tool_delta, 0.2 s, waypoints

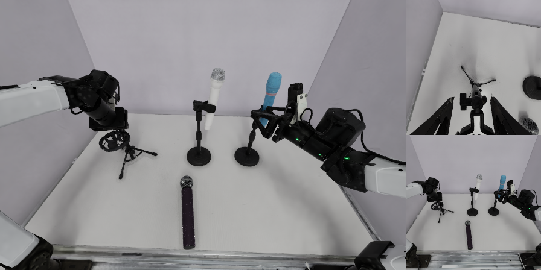R 184 283 431, -61 -4 79, -78 -14 -61, 73. L -307 393 497, -8 84 54, 99 0 15, 62. Camera 592, 1 65 76, 100 -1 0

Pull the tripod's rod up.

R500500500500500500498 L503501504500500499499
